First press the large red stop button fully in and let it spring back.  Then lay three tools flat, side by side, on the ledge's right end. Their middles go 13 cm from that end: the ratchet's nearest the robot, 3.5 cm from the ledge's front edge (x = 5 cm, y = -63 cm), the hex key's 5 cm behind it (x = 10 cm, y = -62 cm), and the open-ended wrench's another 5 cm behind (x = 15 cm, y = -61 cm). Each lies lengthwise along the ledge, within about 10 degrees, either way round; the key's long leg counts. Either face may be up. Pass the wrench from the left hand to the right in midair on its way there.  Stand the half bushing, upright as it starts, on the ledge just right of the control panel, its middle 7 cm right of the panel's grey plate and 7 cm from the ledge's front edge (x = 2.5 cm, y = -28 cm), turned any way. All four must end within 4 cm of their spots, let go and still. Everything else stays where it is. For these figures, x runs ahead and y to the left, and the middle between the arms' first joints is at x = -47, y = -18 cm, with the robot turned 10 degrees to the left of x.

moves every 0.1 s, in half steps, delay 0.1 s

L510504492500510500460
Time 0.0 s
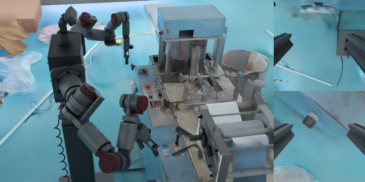C534 R518785526532594507569482430083e484743474 L481787759498600502514502401082e451739791

L522506483499520498460
L542510465501538497460e526480490
L559516448501556497460e538474481
L574518440502566495463
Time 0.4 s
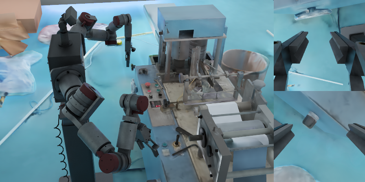C534 R518785526532594507569482430083e484743474 L487790753499600503490503401030e455738788

L582522433502572495479
L583522426500574496500
L583522426500574496500
L582522429502574495500
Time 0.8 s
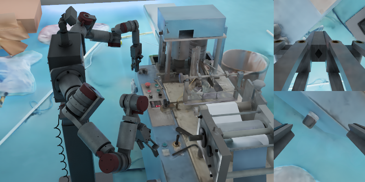C534 R518785526532594507569482430083e484743474 L503795739503600504438505422000e465736779

L579522432502572495500
L564524444500556496500
L550526458499540496500
L528520477499522498500
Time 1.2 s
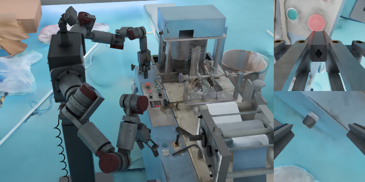C534 R518785526532594507569482430083e484743474 L518801727507600502408508461000e472735769

L512514491500506500500
L507506495
hold
hold
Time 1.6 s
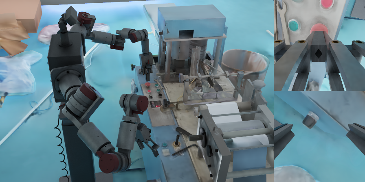C534 R518785526532594507569482430083e484743474 L520804724508600501406508467000e473735767

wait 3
L501504502
L503512501
L504518499
L502526499
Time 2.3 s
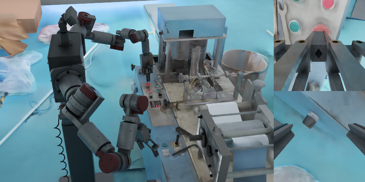C534 R518785526532594507569482430083e484743474 L521805724508600501406508467000e472736767

L500522500
L498514501
L498506501
hold
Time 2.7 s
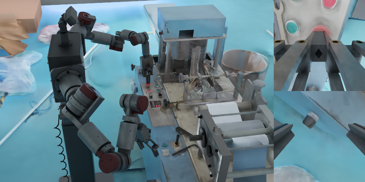C534 R518785526532594507569482430083e484743474 L521808724508600501406508467000e472737767

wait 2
L500502500
hold
L500504500
L500506500
L500504500
L500504500
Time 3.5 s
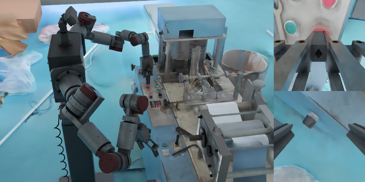C534 R518785526532594507569482430083e484743474 L521809724508600501406508467000e471738767

L500506500
L500504500
L500504500
L500504500
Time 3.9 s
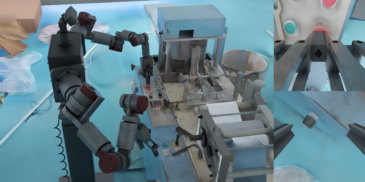C534 R518785526532594507569482430083e485743474 L521810724508600501406508467000e471738767

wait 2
L500500500
L500498500
L500496500
hold
R510506509501502502460 L500492500
R520514518501504504460 L500486500
R543528540503508507469 L500474500
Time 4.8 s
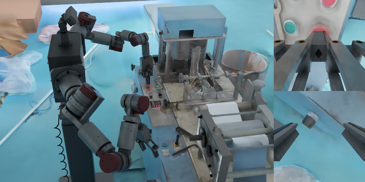C534 R519786527531595506568482429062e486744475 L521809724508600501406508467000e471738767

R562540556504514509489e542512548 L500466500
R577550574504516511500e550512565 L502472499
R590554579503518514500 L502480499
R591558588506518515500 L502488499
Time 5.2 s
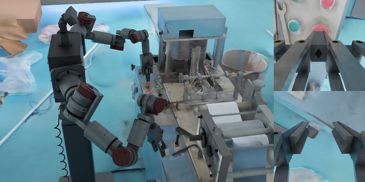C534 R533796538524597505561489422041e493747487 L521804724508600501406508468000e473735767

R589558588505518513500 L502496499
R578552577504516511500
R567542571504512511500
R547528551503510507500e518502577
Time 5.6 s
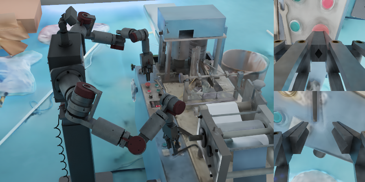C534 R553809555514599506550498413041e502749506 L521803724508600501406508468000e473735766

R530516534501506504500e507504559
R509512518
R501502508
hold
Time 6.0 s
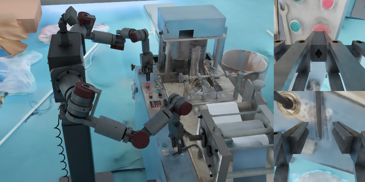C534 R556812560512599506548499412041e504749514 L521803724508600501406508468000e473735766

hold
hold
hold
R505506502503498503486
R508510505506496504486
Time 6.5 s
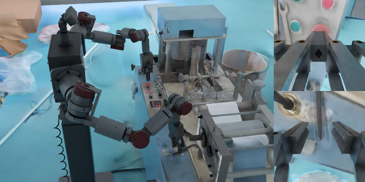C534 R557812560511599507548500412035e504749515 L521803724508600501406508468000e473735766

R509516507508496505492
R512524508508496505500
R506522504e492512514
R500516500e490514514
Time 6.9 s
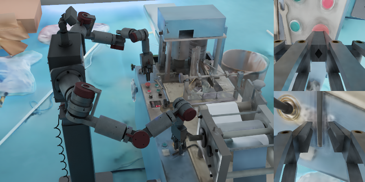C534 R559815561509599512551506414027e504749515 L521803724508600501406508468000e473735766

R496510501
hold
hold
hold
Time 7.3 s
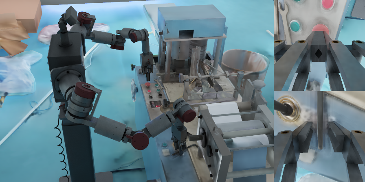C534 R559817562508599512550506414027e503751517 L521803724508600501406508468000e473735766

R500502500
R500504500
R499506498
R500506500
hold
R500504500
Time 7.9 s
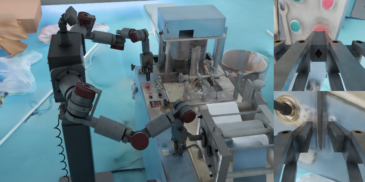C534 R559817562508599512550506414027e503751517 L521803724508600501406508468000e473735766

R500504500e492510514
R500504500e493510515
R496506501
R500500500
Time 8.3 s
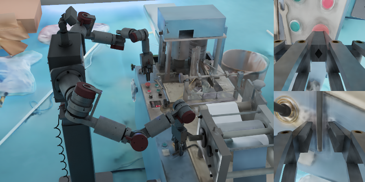C534 R560818562509599512550506414027e502752518 L521803724508600501406508468000e473735766

hold
hold
R500498500
R498496501
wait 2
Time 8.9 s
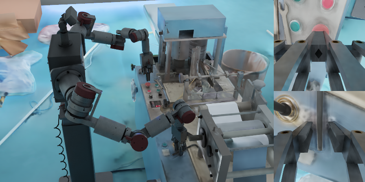C534 R559818562508599512551506414027e502752519 L521803724508600501406508468000e473735766

R500498500
R500496500
R500496500500500500474
R500498500500500500474
R500498500502500499487
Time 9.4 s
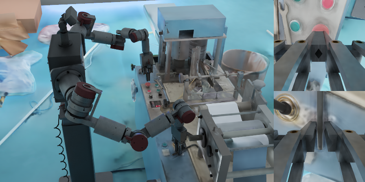C534 R559818561508599512551506414012e502752519 L521803724508600501406508468000e473735766

R500500500500500500491
R500500500500500500491e496504508
R501498502499500498491
hold
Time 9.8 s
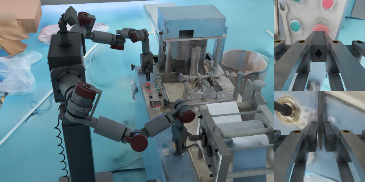C534 R559817562509599512551506414010e502752519 L521803724508600501406508468000e473735766

hold
hold
hold
R499498498
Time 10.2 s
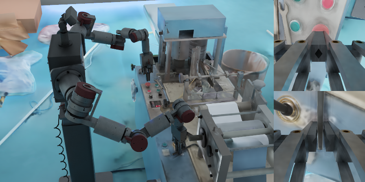C534 R559817562509599512551506414010e502752519 L521803724508600501406508468000e473735766

R500494500
R500486500
R500478500
R498476490500494500491
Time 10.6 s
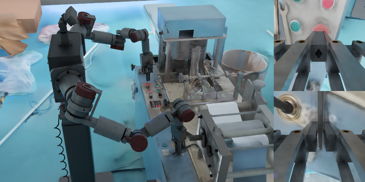C534 R558816562508599512551506414010e502752519 L521803724508600501406508468000e473735766

R494476479500488500491
R483482455500476500491
R477488438500466500491e488506457
R468498414498458501491e481508443
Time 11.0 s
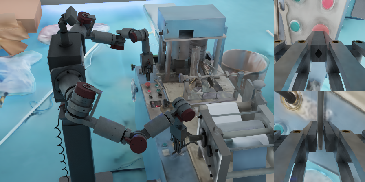C534 R555810555506599514567506426010e502751512 L521803724508600501406508468000e473735766

R460506404497450503491
R469508396497448503491
R482506396496446501491
R501504399496448501491
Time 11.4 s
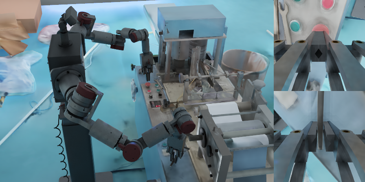C534 R549812534499599513592506461010e499750500 L521803724508600501406508468000e473735766

R515504403498448501492
R529502408498450501491
R537502411496452501491
R535504429498460501492
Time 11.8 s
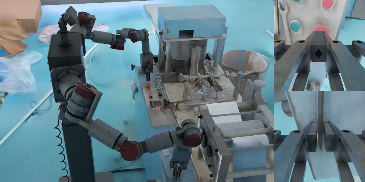C534 R552814517492599510600508497010e500745493 L521803724508600501406508468000e473735766

R532508443500468500492
R520510463500480500491
R514510480498490501491
R507510491498494501492e504504516
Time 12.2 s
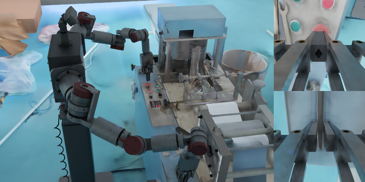C534 R557816506490599508598509519010e503739494 L521803724508600501406508468000e473735766

R502508499e498510511
R500506504502500499514
R498502501500500500511
R499500498500500500508
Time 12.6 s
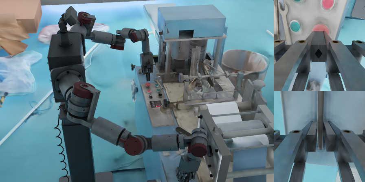C534 R558817505490599507598508520016e504739496 L521803724508600501406508468000e473735766

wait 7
R501496502
R500492500
R499484503500502500500
R500476506499504498500
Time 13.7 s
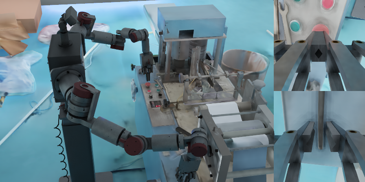C534 R557816505490599507598508520020e504739496 L521803724508600501406508468000e473735766

R498470522501518497500
R493466537501530497500
R486464561503546497528
R483466579505560496528e484538519
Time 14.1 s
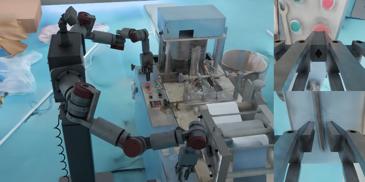C534 R557808513495599510600505493031e502742497 L521803724508600501406508468000e473735766

R480470589507566495516e482546532
R476470596507572495500
R475470599504570494500
R478470600504570494500
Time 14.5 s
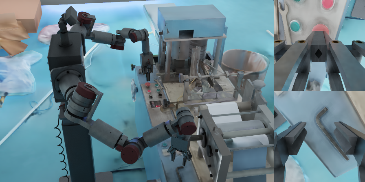C534 R554801530505599514585503447047e500749502 L521803724508600501406508468000e473735766

R479468604506570493500
R480466606506570493500
R478466607506572493500e505508588
R478464607506572493500e505498594
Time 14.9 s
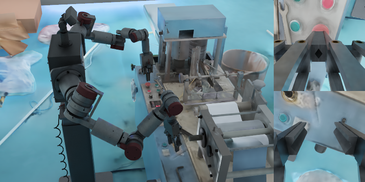C534 R549794551517598511540503409047e499754519 L521803724508600501406508468000e473735766

R492472603506566493500
R501482604508566493500
R517506603512564491500
R534524602514560491500
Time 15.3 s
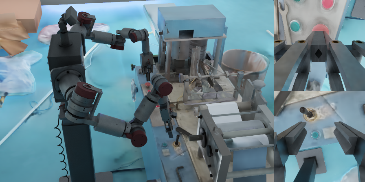C534 R550790574528596503480509403047e498754541 L521803724508600501406508468000e473735766

R549544597516556492500
R561558594518554491500
R556554580514544492500
R545546569511534494500
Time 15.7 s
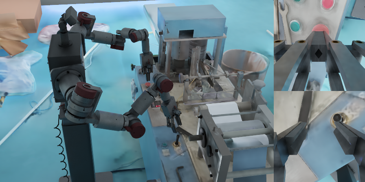C534 R561800590534594501446521419047e493754554 L521803724508600501406508468000e473735766

R533528547507524495500
R520516531505514496500
R510506515503508497500
R501500504
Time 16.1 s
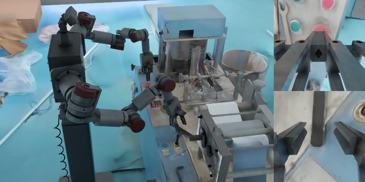C534 R567806599538593500434527430047e491751560 L521803724508600501406508468000e473735766

hold
hold
R504504500
R511506500
R515516501
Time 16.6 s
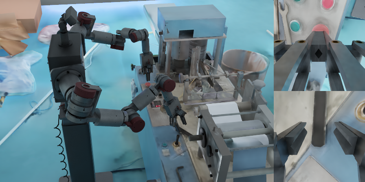C534 R568807600538592500434527430047e491751560 L521803724508600501406508468000e473735766

R520524501
R519526499501498502500
R517526500
R513520500
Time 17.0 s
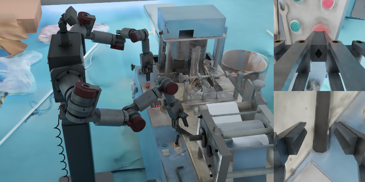C534 R571812600537593501434527430047e492750560 L521803724508600501406508468000e473735766

R506514500
R502506499500500500460
R500500500500500500460
R500500500500500500467
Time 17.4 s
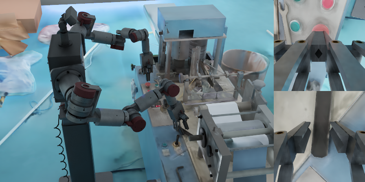C534 R572814600537593501434527430014e492750560 L521803724508600501406508468000e473735766

R500500500500500500487
hold
hold
hold
